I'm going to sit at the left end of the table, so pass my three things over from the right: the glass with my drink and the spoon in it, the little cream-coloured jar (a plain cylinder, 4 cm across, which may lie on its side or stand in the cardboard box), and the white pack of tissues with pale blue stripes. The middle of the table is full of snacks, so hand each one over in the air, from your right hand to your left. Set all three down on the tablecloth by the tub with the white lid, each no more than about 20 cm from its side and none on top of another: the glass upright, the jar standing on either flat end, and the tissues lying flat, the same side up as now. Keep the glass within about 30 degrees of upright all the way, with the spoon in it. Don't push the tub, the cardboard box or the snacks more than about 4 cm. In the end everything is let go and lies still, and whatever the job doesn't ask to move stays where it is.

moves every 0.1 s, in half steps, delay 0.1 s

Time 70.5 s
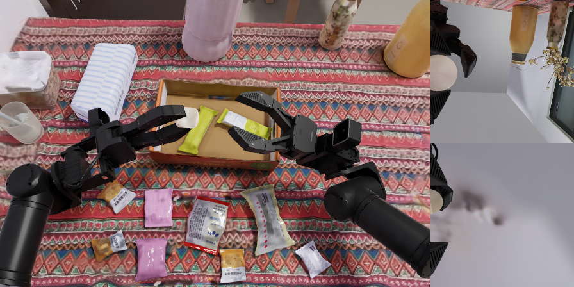C565 R509656341409463519520500598070e598652258 L486663341594483530480402506041e408668246

R522436500 L438526495501494536490
R516434499 L438526495503494538490
R514444501 L438524493501496538490
R508468501e513494491 L438522495501496536490
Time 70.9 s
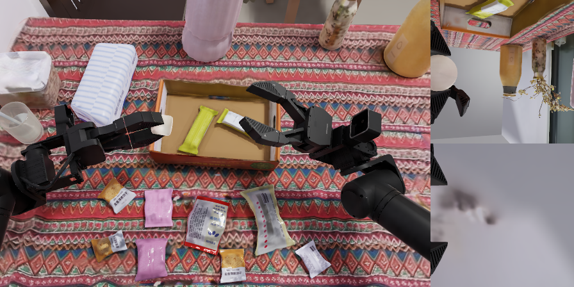C565 R514646341409463519520500598070e605646256 L473669340594509533507400506041e397663241

R504486500e502504494 L438524495501494536490
L438526493501494538490
L438524493501496538490
L438524495501496538490
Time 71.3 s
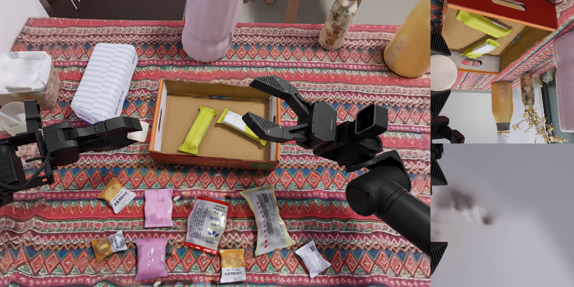C565 R514643341409462519521499598070e607645255 L460674339587534537534406506041e387655237

L438524497501494536490
L440526497503494536490
L440528495501496538490
L440528497501496538490
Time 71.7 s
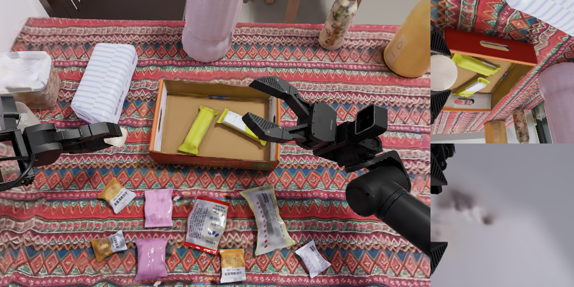C565 R514643341409463519521500598070e607646255 L446680339573556540558419507041e381648234

L440528501501496538490
L442528501501496538490
L442528503501494538490
L444530503503494536490
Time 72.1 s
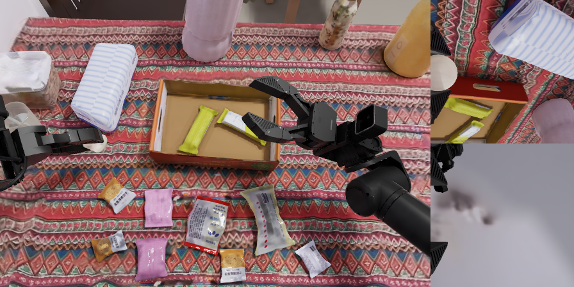C565 R514643341409462519521500598070e607646255 L433686339553573542578438510041e377643233

L444532503501496536490
L445536505499496538490
L447534512501496538490
L449534512501496536490
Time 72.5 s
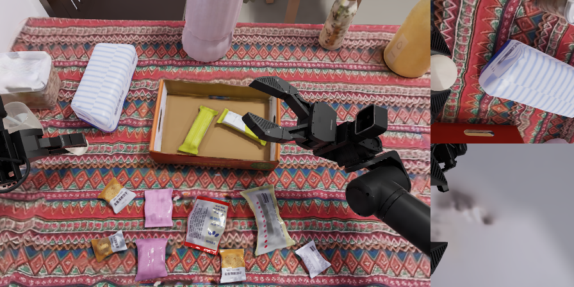C565 R514643341409462519521500598070e607646255 L420693340529585544592462513041e376640233

L449534512501496536490
L453538512501496536490
L459540511501496532490
L481526506500498518490
